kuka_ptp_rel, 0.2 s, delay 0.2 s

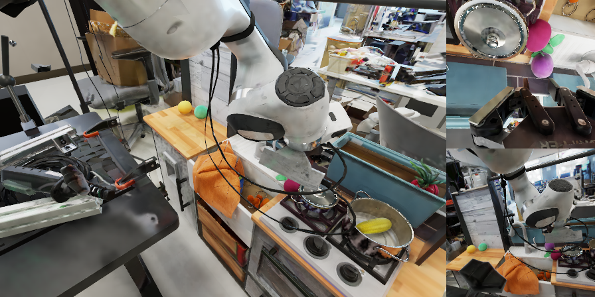R joints -52 68 32 -86 14 171 -71, 723 -308 236, 58 16 -80, -24 97 2, 38. Camera 238 -545 633, 50 63 -60, 79 -62 1

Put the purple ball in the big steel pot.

PTP_REL {A1 0.93, A2 0.60, A3 -0.23, A4 0.48, A5 0.23, A6 0.46, A7 0.15}
GRIP(38.0)
